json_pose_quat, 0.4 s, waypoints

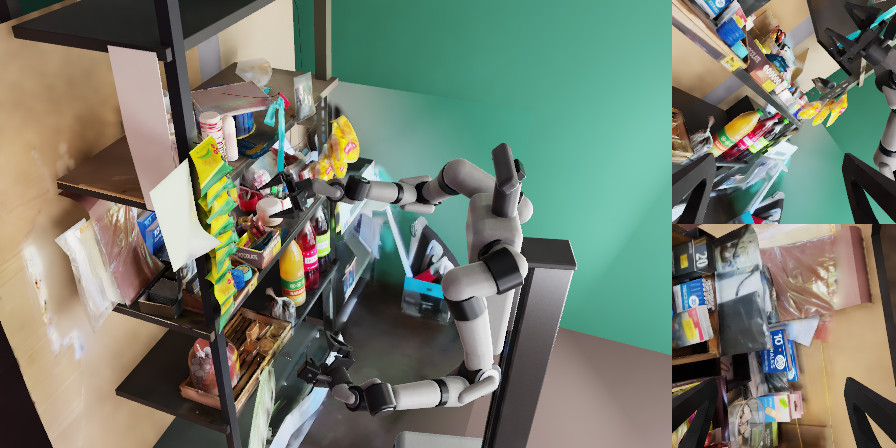R 643 -125 250, 92 27 -27, 34 -22 92, 81. L 459 194 36, 53 -83 16, -55 -20 81, 81. Base. Camera 284 1334 1197, 10 -82 -56, -99 -12 0
{"right": {"position": [0.643, -0.125, 0.250], "rotation": [0.283, 0.571, 0.558, 0.532], "gripper": 0.081}, "left": {"position": [0.459, 0.194, 0.036], "rotation": [0.633, 0.647, -0.013, 0.425], "gripper": 0.081}, "base": [0.000, 0.000, 0.000]}

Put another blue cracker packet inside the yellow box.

{"right": {"position": [0.636, -0.120, 0.284], "rotation": [0.268, 0.646, 0.347, 0.624], "gripper": 0.082}, "left": {"gripper": 0.080}}
